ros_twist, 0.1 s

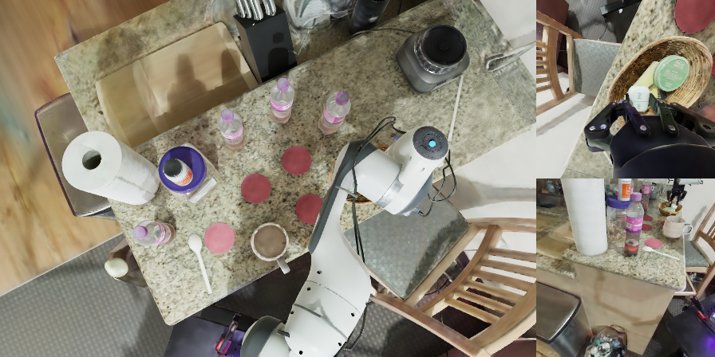R 744 -168 55, -1 -2 -100, 30 95 -3, 45. Camera 487 80 1079, 16 5 -99, 28 -96 0

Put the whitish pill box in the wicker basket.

twist: {linear: {x: 0.001, y: 0.001, z: -0.024}, angular: {x: -0.04, y: 0.04, z: -0.01}}
gripper: {position: 0.005}
